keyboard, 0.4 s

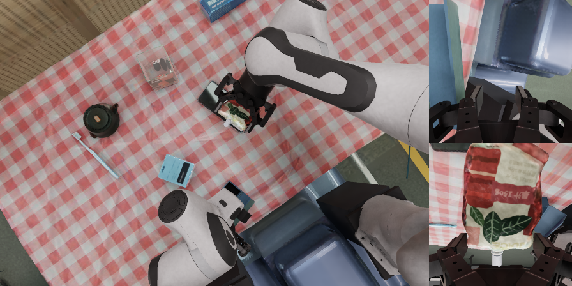R 44 916 117, -41 71 -58, 82 0 -58, 79. L 63 994 -192, 44 82 -36, 63 -57 -53, 40. Camera 1096, 0 100 6, 100 0 0

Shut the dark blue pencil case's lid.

R> x19 L> a28 r4 w23 x1
